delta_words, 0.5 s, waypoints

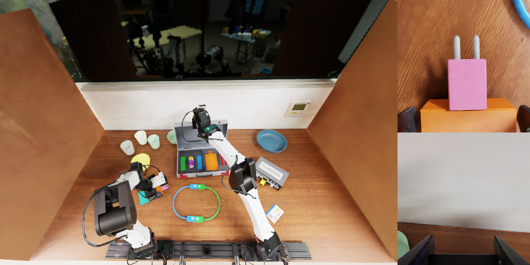R -2 629 696, -7 43 90, 100 0 7, 44. L -241 849 349, 40 90 18, 41 0 -91, 77. Camera 878, -2 74 68, 100 2 0

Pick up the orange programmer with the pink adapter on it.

R right 0 close 5 L away 1 tipaway 0 close 42
